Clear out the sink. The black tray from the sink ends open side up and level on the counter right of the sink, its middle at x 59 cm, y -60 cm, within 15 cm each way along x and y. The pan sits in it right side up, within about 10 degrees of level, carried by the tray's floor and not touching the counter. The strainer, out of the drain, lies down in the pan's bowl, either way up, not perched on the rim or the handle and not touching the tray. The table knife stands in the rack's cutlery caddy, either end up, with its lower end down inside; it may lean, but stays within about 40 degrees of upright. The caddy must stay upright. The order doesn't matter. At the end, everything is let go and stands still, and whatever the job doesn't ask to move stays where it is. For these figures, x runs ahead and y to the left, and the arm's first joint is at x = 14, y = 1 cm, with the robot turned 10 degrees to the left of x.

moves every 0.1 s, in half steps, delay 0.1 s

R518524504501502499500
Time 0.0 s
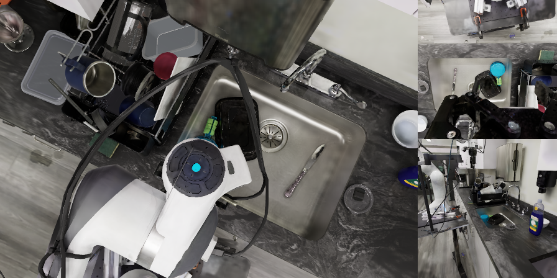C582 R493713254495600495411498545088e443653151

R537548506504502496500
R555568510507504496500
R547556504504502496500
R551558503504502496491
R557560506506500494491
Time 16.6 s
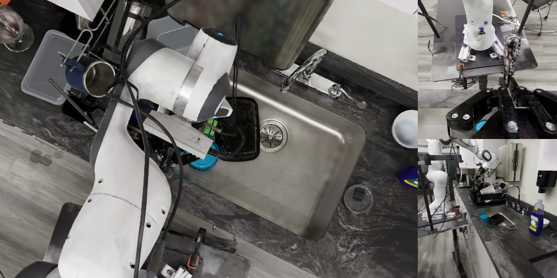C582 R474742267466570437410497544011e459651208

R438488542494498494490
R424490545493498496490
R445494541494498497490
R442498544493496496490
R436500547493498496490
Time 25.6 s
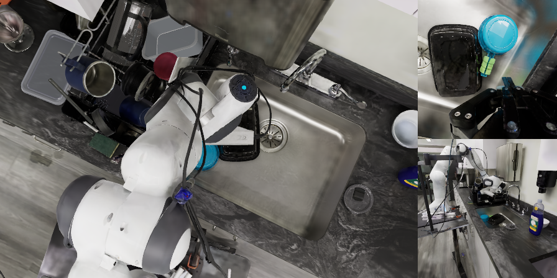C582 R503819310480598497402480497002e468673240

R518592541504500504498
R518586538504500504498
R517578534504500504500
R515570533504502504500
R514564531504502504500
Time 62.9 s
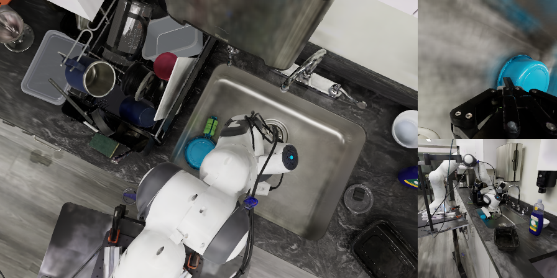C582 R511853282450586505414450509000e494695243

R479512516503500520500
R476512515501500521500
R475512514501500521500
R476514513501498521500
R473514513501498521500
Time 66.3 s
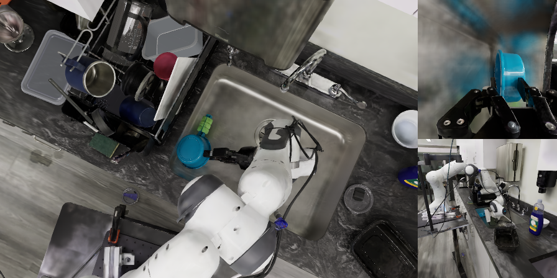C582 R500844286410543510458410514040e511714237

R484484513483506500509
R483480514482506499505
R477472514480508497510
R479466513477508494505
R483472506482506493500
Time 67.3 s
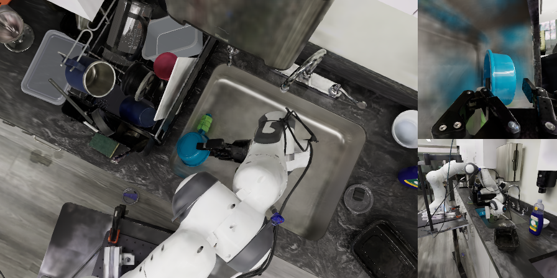C582 R494840290409542508461411525055e508711239

R508494494494506492500
R506496494496504493500
R501498496
hold
R497504500
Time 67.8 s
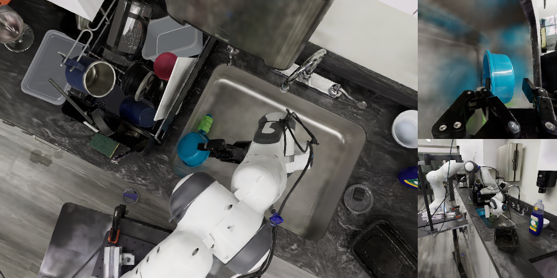C582 R495838289411545509459413528055e507707239

R499506501
R501504501
R503504503
R503504503
R503504503
R503504503
R503504503
R490494504487506501500
R480482506475512500500
R470478513463518500500
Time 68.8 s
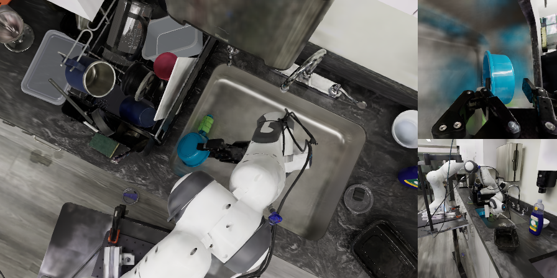C582 R495838289411545509459414532055e506707239

R463476517458520497500
R462478524456522496491
R460482528456522496491
R463488528455522497489
R467494530456522498495
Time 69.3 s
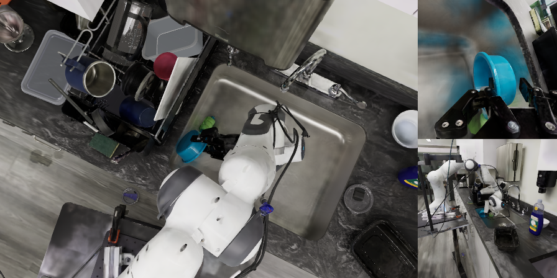C582 R489836295413548509465426557045e502704242

R476502530456524498492
R484508530456524498500
R494508520467518499500
R503512520470516499500
R506516520472516500500
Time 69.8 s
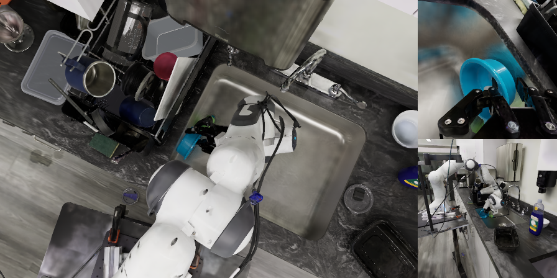C582 R485837300414550509474441577036e498703245

R508520520475514500500
R506522517480510500500
R506524514480510500500
R506524511479510501500
R508524511479510501500
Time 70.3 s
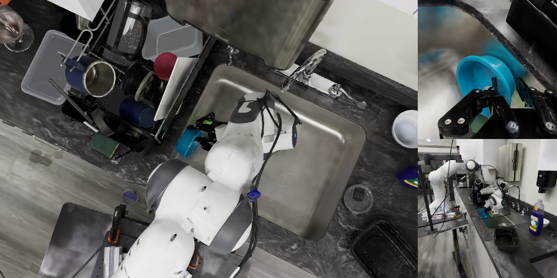C582 R486839303415551509482454587036e497705246

R508524511477510503500
R507520510483508503500
R504514507489504503500
R501508504494502503500
R499504501494500503464
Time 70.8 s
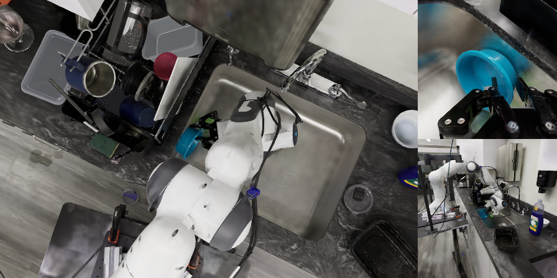C582 R487842305415552509487462592036e497708247

R499502501497500503464
R497502500497498503467
R497504497497498503477
R496502496497498503487
R497502494497498503490
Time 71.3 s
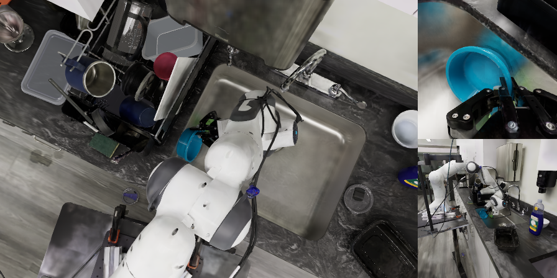C582 R487842306415552509487463592010e497709248

R497504494499500501490
R496504496499500501490
R496504496
R497504494
R499502496
R499502496
R500502497
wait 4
R524466482500494492490
R548430466501486484490
R572398454504478473490
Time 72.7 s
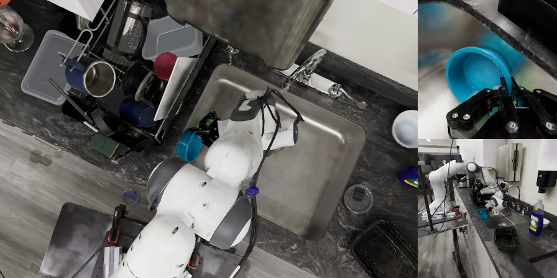C582 R487842305415551509487463592010e497710248

R582364452509472466490
R578346456513466462490
R571342458514462460490
R565350455517460460490
R564360453518458459490
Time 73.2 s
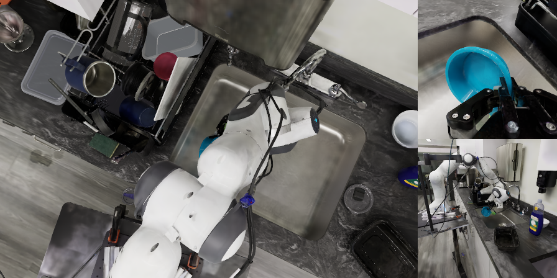C582 R505824296427568494464470588010e492692243

R569372448520458458490
R575378445520458458490
R582386438520458458490
R588392432520458460490
R582410435520462466490
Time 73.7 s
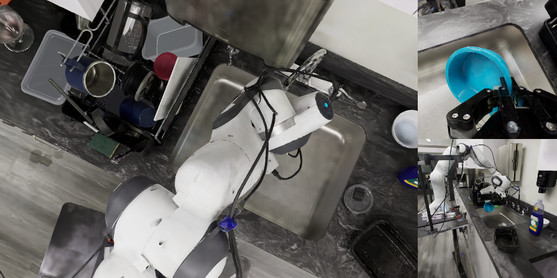C582 R519806288447583484441478578010e484676236

R574428438518466470490
R568442441517468475490
R543458461514474480490
R543464463514474483490
R551466461513474482490
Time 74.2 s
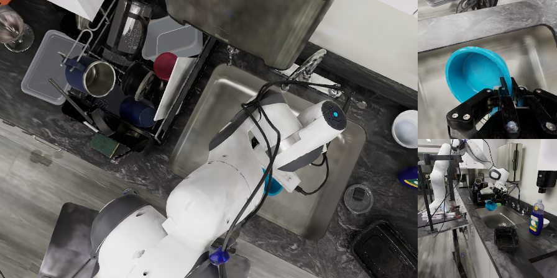C582 R536795275466592480426487566010e481666227

R562466452514472480490
R547468465513476484490
R548470463514476486490
R554474461514476486490
R567476451514474483490
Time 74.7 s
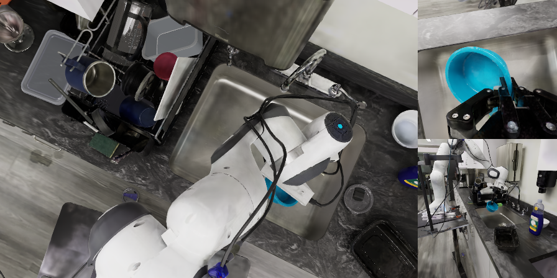C582 R546793267477595479420493559010e480663223

R550476462513478487490
R552476459513478487490
R557474458513478487490
R568474452513476484490
R550476465513478487490
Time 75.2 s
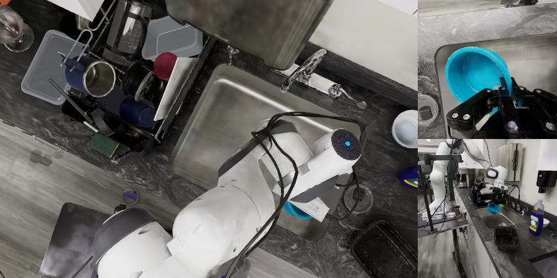C582 R558793257486597479415499553010e482662220

R551476463513478487490
R555476462511476486490
R567474454513474484490
R551474466511476489490
R554474463511476486490
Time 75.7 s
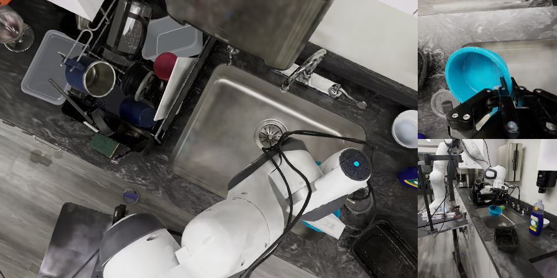C582 R569793248494598480412505547010e484662218

R558474462511476486490
R568476455511474483490
R551476466510478487490
R554476463510476487490
R561476462510474484490
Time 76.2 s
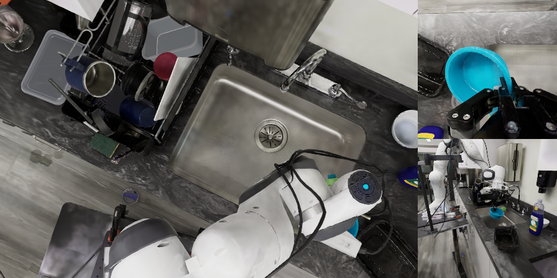C582 R579793240502598482410510542010e486662216

R571476455510472482490
R555478465509476486490
R558482465506478486490
R565484463507476484490
R576486458507474482490
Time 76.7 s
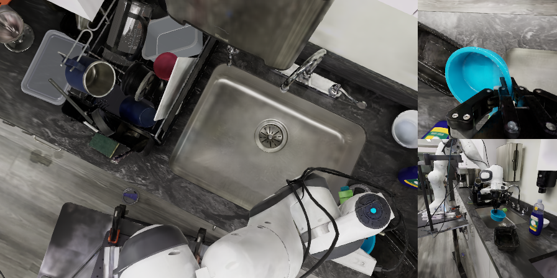C582 R590792230511598485408516536010e489662213

R561488468506478486490
R564494468506478486490
R571496472506478486490
R584500471507476484490
R569498482507480487490
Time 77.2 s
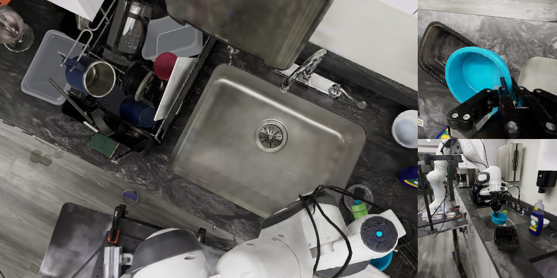C582 R600793220519597487407522529010e493664211

R575504482507482490490
R581508482506482489490
R588510480507482487490
R576508486506482489490
R571508489506484489490
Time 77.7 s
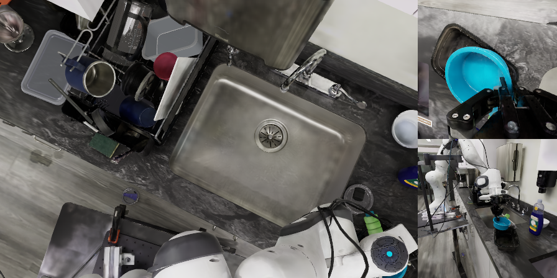C582 R611797212524597489407526525010e500668210

R566504496506484492490
R562500500506484492490
R558496502506486492490
R552494502506486492490
R547492504506486492490
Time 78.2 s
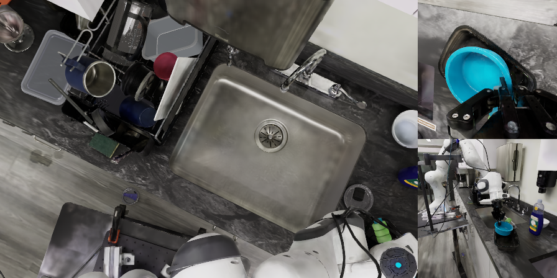C582 R618801208525596489407527523010e506673208

R544490507506488492490
R541488507506488492490
R541488507506488492490
R541488507504486490490
R535484510506488492490
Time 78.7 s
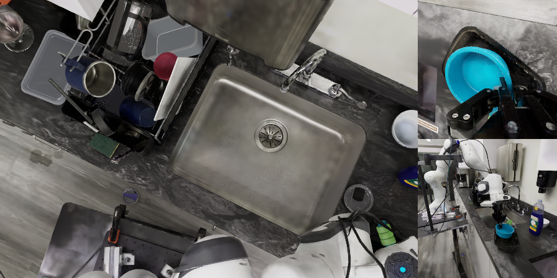C582 R622803206526596490407528523010e509675207

R531482511506488492490
R527480516504488493490
R524478516504488493490
R524478516504488493490
R523480514504488493490
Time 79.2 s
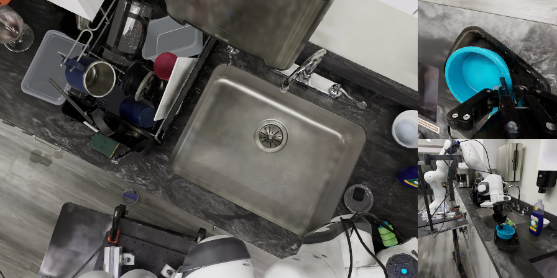C582 R623803206527596490407528522010e510676207

R517482511503490494490
R511486506503492497490
R503490503
R499494501
R496496501
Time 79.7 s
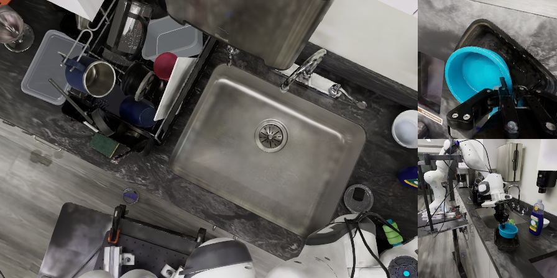C582 R626801207530595493407531518010e511676206

R494496503
R494496503
R494496500
R493498499
R493500499
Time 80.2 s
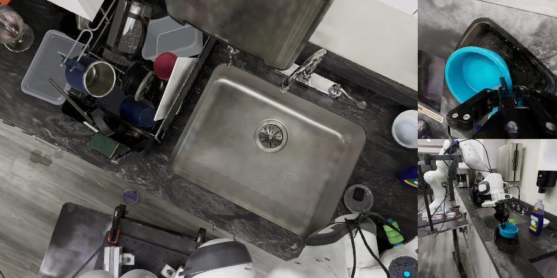C582 R627801208530595494407531518010e511676206

R492502497
R493502499
R496500499
hold
hold
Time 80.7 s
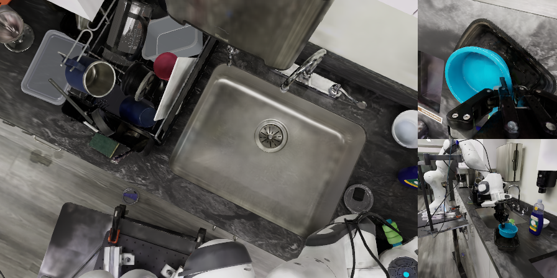C582 R626801208530595494406530518010e510676206

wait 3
R507516484497486506490
R517532469494472511490
R521550462494468514490
R527560462494472514490
R528556475496480510490
R525558489496488507490
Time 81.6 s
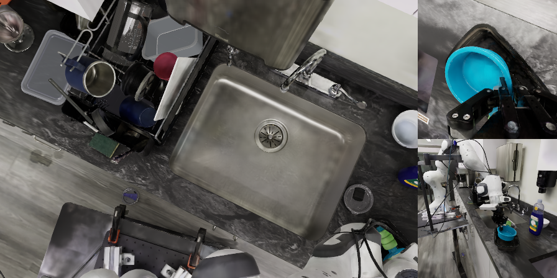C582 R626805202525597496403525504010e513677201

R523554500496494504490
R518550504
R518546504
R520536500
R520534497
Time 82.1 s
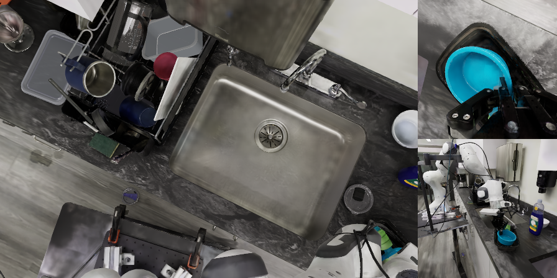C582 R626812202523597496403523501010e517681201

R517532497
R517528497
R517530497
R517532497
R520530497
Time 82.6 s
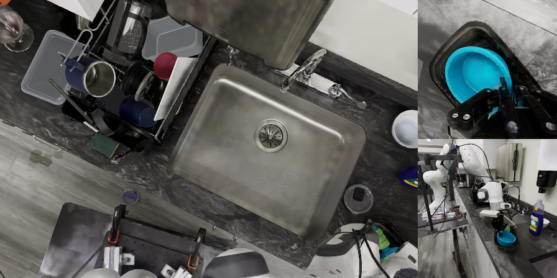C582 R625814202522598496402522501010e518683201

R518528496499498496514
R518528496499498496512
R518528496499498496512
R518524496
R520520497
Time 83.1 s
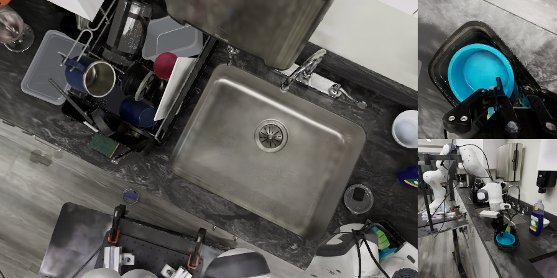C582 R625815202522597496402522501022e518683201

R517518497
R516512499
R510506499
R506500500
hold
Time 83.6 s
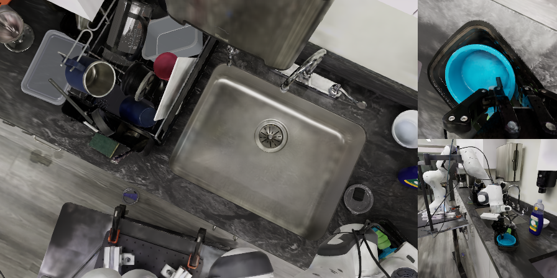C582 R628818202524597496403524500022e520686201

R499496501
R497498500
R496498499
R496498499
R496498499
R496498501
R496498501
R496498501
R496498501
R494498500
R496498499
R496498499
R496498499
R496498499
R486476500
R476452501
R465412507
R452380511
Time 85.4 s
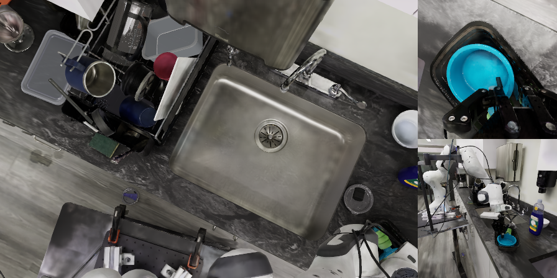C582 R628817202524597496403524499022e519685201

R438394537500502506500
R426420556500502511500
R425452569500502511500
R428476575499504513500
R432490573497504511500
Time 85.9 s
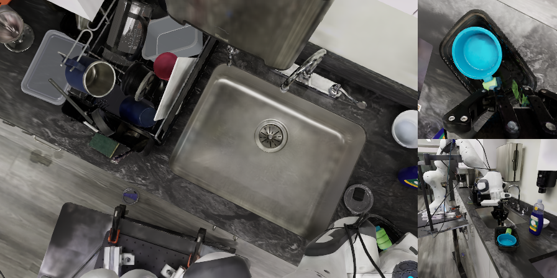C582 R620800211523597498403523499022e509672201

R436492572497504511500
R455494548497504508500
R456492547497504508500
R455494551497504508500
R449494562499504510500
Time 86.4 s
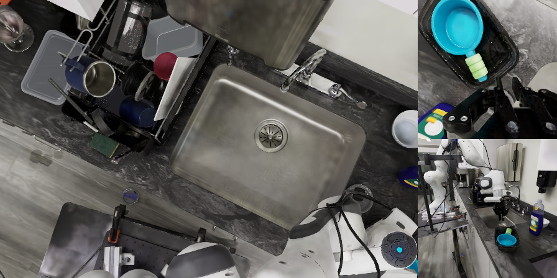C582 R610799225518598498402518499022e504670205

R457494548499502507500
R456498552499502507500
R450502555499502507500
R445506566499504510500
R456504552499504507500
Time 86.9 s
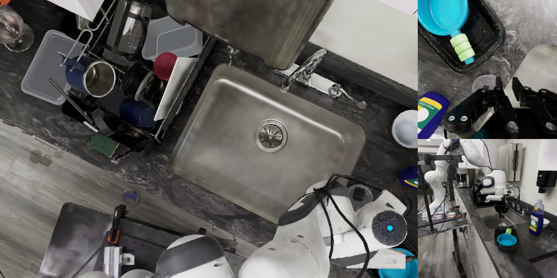C582 R603800236515599499401515499022e502669209

R453508555499502507500
R452512556499502507500
R445518563499502510500
R457514548499504507500
R457520551499504507500
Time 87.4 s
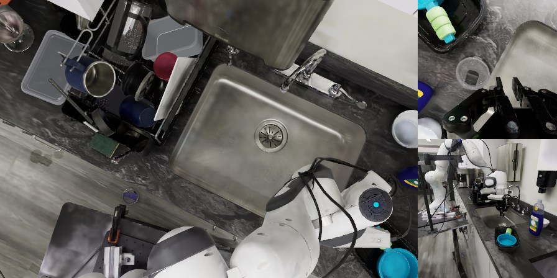C582 R595802246511599499401511499022e500669212

R455526554499504507500
R449534562499504507500
R462530549497502506500
R462534552497502506500
R462538555499504504500
